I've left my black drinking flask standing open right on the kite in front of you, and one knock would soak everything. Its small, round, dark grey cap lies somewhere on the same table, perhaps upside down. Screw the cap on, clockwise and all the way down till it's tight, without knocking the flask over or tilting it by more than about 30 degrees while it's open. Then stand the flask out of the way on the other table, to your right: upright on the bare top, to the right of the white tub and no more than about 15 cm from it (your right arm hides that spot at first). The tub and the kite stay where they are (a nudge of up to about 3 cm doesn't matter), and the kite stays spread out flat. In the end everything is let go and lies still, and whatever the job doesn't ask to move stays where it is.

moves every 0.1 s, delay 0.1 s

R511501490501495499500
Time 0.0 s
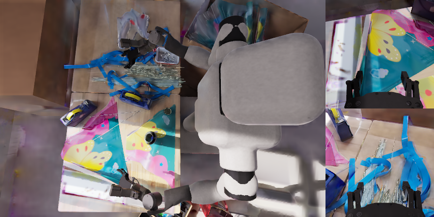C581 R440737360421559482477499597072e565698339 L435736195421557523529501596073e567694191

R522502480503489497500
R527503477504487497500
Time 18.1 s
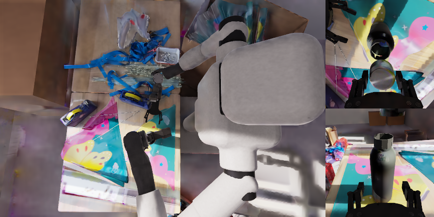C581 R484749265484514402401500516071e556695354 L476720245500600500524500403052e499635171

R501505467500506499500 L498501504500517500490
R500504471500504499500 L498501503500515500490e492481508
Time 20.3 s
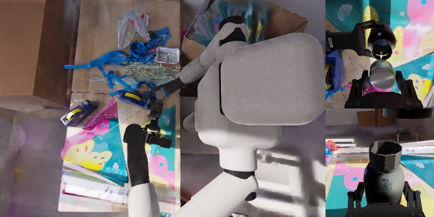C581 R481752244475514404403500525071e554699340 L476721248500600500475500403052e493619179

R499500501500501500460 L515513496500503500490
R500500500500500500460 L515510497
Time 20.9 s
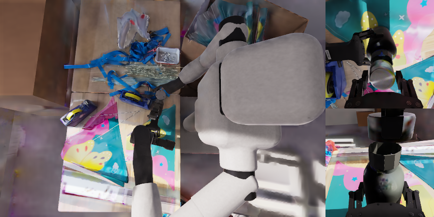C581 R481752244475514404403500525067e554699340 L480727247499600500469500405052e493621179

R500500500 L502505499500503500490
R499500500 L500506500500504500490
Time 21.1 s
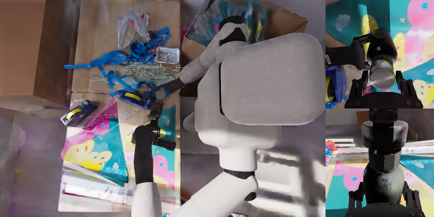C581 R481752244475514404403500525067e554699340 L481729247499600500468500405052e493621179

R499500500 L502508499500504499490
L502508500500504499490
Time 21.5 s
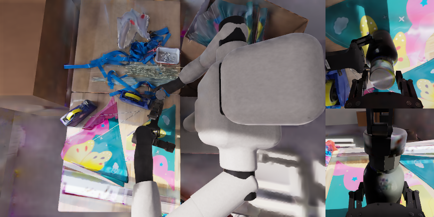C581 R481752244475514404403500525067e554699340 L481731247500600500462500407052e492622180

L501507501500504500490
Re497499504 L501506501
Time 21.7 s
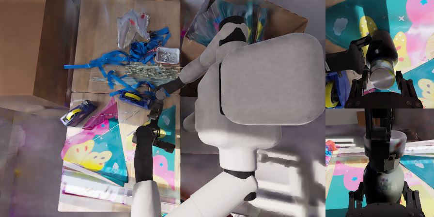C581 R480752244475514404403500525067e554699340 L481732247499600500460500408052e492623180

Re497499505 L501503500
L502501500
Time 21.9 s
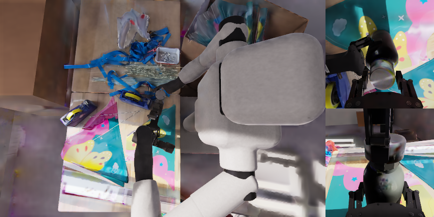C581 R480752244475514404403500525067e553699341 L481733247499600500459500409052e492623181

hold
hold
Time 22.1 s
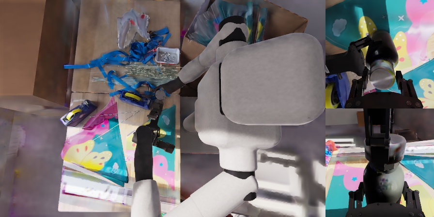C581 R480752244475514404403500525067e553698341 L481733247499600500459500409052e492623181

hold
L501503501500502500506
L500506501500504500500
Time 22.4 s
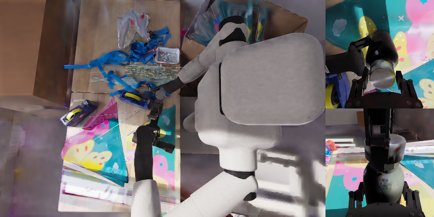C581 R480752244475514404403500525067e553698341 L481734247499600500458500409052e492623181

L500506500500504500500
L500506500500503500500
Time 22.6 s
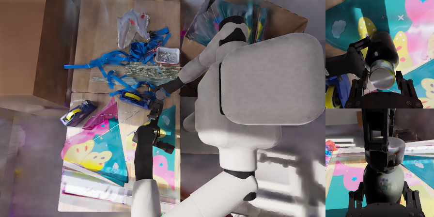C581 R480752244475514404403500525067e553698341 L481735247499600500456500410053e492624181

L500504501500514500500
L500502500500524500500
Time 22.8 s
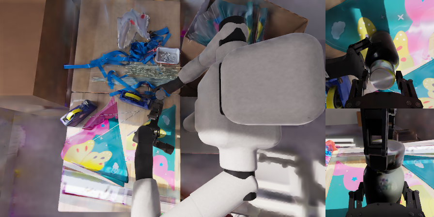C581 R480752244475514404403500525067e553698341 L481736247499600500450500413053e491624182

L500501500500534499500
L501500500500542499500
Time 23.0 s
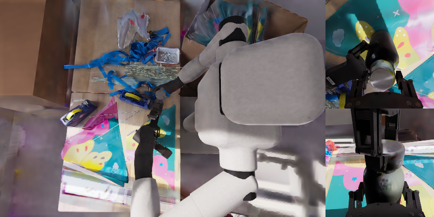C581 R480752244475514404403500525067e553698341 L481736247499600500432500427053e491624182

L501500500500544500500e500503500
L501500500500544500500e497493506
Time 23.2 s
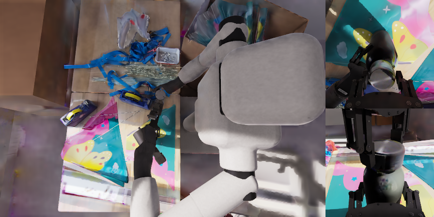C581 R480752244475514404403500525067e553698341 L481736247499600500412500453053e491624183

L501500500500546500500
L501499500499549500500
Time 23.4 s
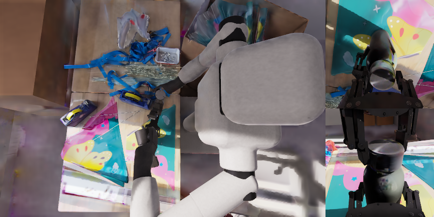C581 R480752244475514404403500525067e553698342 L481736247499600501402500480053e490622184

L501499500499552500500e494468526
L501499499499551500500
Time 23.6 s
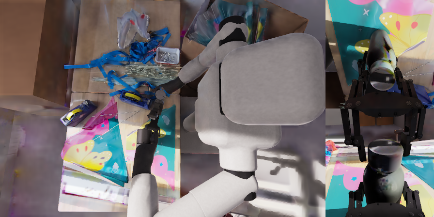C581 R480752244475514404403500525067e553698342 L481736247499600501401499516053e489616189

L501499500499547500500
L501498499499546500506
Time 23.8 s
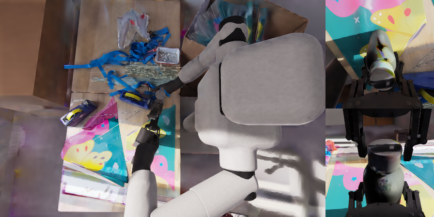C581 R480752244475514404403500526067e553698342 L481736247500600501414499551054e488610194

L500499498499526500500
L499499497499505500500
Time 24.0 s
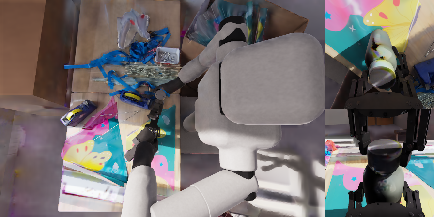C581 R480752244475514404403499525067e553698341 L481736248500600501432499573054e488606198

L500499498
hold
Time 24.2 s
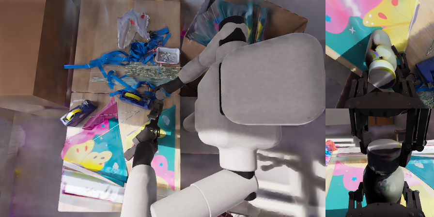C581 R480752244475514404403499525067e553698341 L481736247500600501434500575053e488605199

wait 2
L500500499500500500520
L499500499500500500520
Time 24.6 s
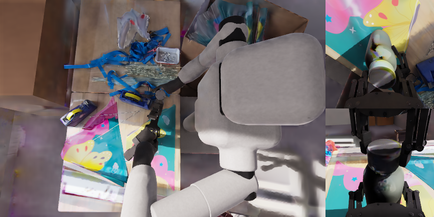C581 R480752243475514404403500525067e553698341 L482736247500600500434500575056e488605199

L499500500500500501513
hold
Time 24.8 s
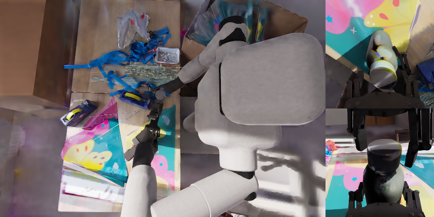C581 R480752243475514404403500525067e553698341 L482736247500600500434500575071e488605199

hold
hold
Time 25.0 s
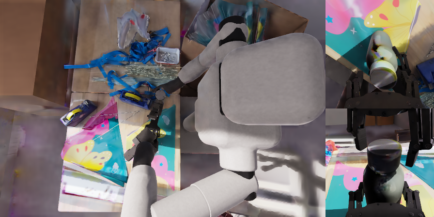C581 R480752243475514404403500525067e553698341 L481736247500600500434500575072e488605199

hold
L500486499
L500471496
L497467489501494500500
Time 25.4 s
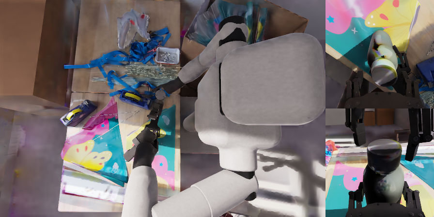C581 R480752244475514404403500525067e553698341 L482732246500600500434500575072e490602198

L496469483501488500500e519476479
R501487506500502500490 L496474476500484500500e521481475
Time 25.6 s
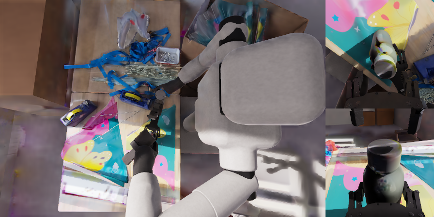C581 R480752244475514404403500525067e553698342 L481726244500600501429500571072e493597193

R501474511500504500490 L495476472499482501500
R500463512499505501490 L497480470500481500500
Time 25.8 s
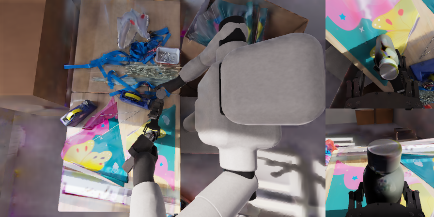C581 R481750246473515405404500527067e556698344 L480720238500600500421500562072e497594188

R499460510498505501490 L497481470500482500500
R499463514499506501490 L498489483500489500500
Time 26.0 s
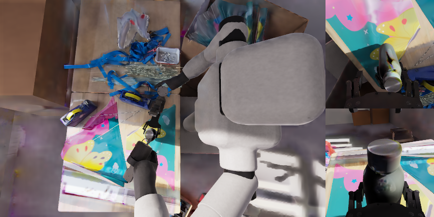C581 R481743248470515406405501531067e561697349 L479716232500600500414500551072e502593181

R499466517499508501490 L499497496500497500500
R498470522499509501490 Le501509491
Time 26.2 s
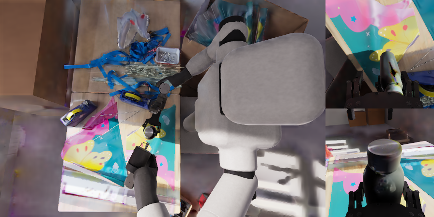C581 R481737252465516408406500535067e566695352 L479715229500600500411500545072e505593177

R498474526499510501490 Le501510490
R497479530499511501490 L502501502
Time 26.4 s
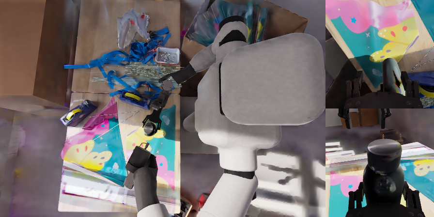C581 R480732257459515410409500542067e571693356 L479714229499600500411500545072e505594176

R497482530499512501490
R497486532499512501490
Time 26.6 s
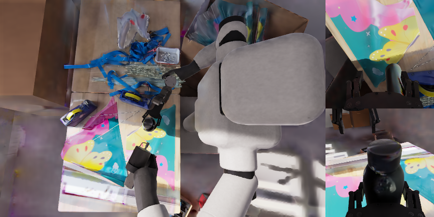C581 R480729264451515414413500549067e576691359 L479715229500600500411500545072e505595175

R497488533499512500490
R496490534500513501490e527488501
